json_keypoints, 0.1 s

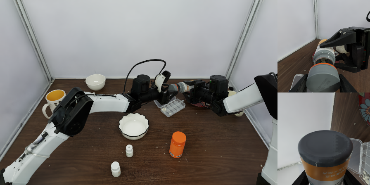R 487 -231 127, 81 53 -25, -29 0 -96, 52. L 462 -161 132, 46 -88 -12, -89 -46 2, 50. Camera -193 -8 648, 78 1 -63, 1 -100 0
{"right": {"points": [390.0, -294.9, 157.2, 497.7, -231.1, 161.7, 476.7, -231.4, 92.9]}, "left": {"points": [406.7, -55.7, 146.0, 430.6, -177.6, 132.4, 492.5, -145.3, 131.1]}}

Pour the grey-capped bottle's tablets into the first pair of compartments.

{"right": {"points": [391.8, -300.6, 158.0, 494.8, -238.9, 143.2, 485.7, -238.8, 113.0]}, "left": {"points": [406.4, -55.8, 146.5, 448.9, -168.0, 132.4, 474.2, -154.6, 131.5]}}
